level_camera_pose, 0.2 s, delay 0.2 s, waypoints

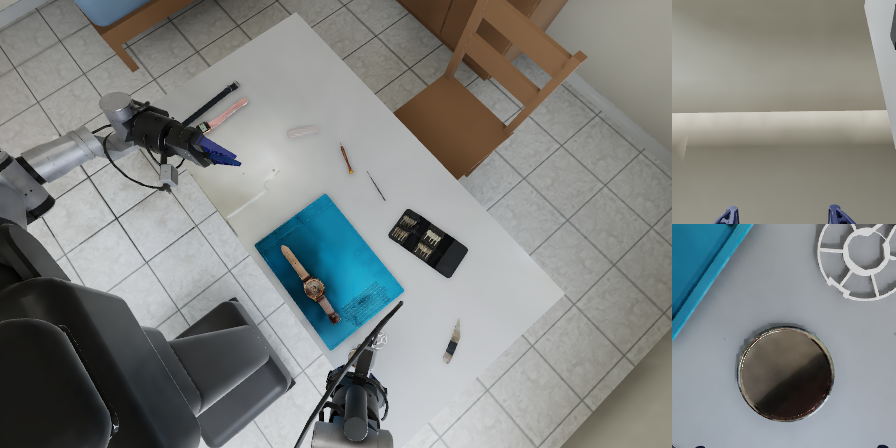R 44 834 -149, 8 95 29, 96 0 -28, 65. L -237 683 324, 92 0 -39, 0 100 0, 36. Camera 892, -1 97 25, 100 1 0
R511709213508595529596500472065 L441671331592500461500600500036

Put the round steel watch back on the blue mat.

R512716217508595528596500472061 L441671331592500460500600499037
